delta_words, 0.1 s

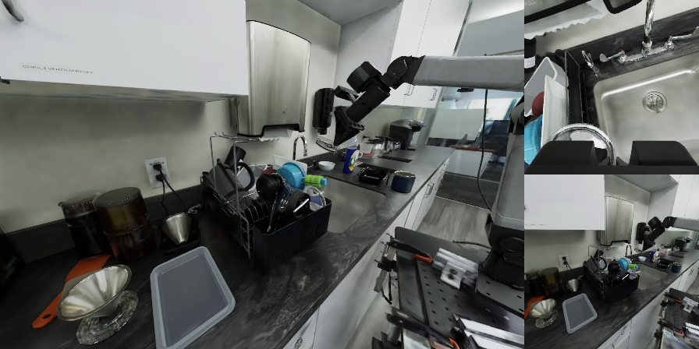R 272 103 597, -41 71 57, 89 17 42, 6. Camera 410, 0 35 94, 100 1 0

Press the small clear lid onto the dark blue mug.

R right 37 away 8 tipnear 1 cw 5 close 6
